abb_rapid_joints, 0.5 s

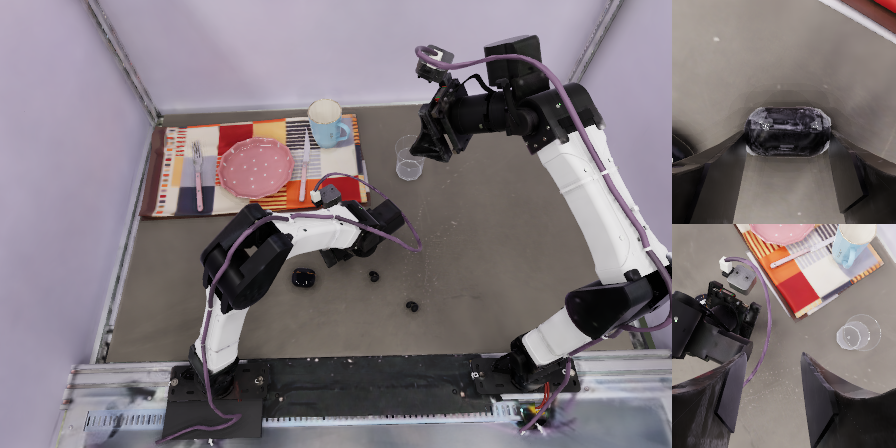R joints 22 88 108 -60 -31 -23, 326 -97 356, 41 73 -54, 87 -50 -2, 47. L joints -53 116 77 -47 -41 -84, 298 59 24, 55 36 -75, 54 -84 -1, 67. Camera -179 29 951, 50 3 -87, -1 -100 -5
T_ROB_R: MoveAbsJ [21.7,87.7,108.4,-59.8,-31.0,-23.4], vmax, fine, tool0;
T_ROB_R: g_MoveTo 46.7;
T_ROB_L: MoveAbsJ [-53.1,116.0,76.6,-46.8,-41.3,-83.9], vmax, fine, tool0;
T_ROB_L: g_MoveTo 67.4;

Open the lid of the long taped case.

T_ROB_R: MoveAbsJ [21.5,87.0,98.3,-54.2,-34.2,-10.8], vmax, fine, tool0;
T_ROB_R: g_MoveTo 47.6;
T_ROB_L: MoveAbsJ [-54.1,101.8,69.4,-39.0,-38.2,-73.1], vmax, fine, tool0;
T_ROB_L: g_MoveTo 26.6;
